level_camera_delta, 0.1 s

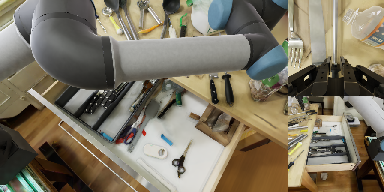R 319 560 413, -1 100 0, 100 1 -4, 19. Camera 833, 0 89 45, 100 0 0

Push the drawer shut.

R501485500500500500481
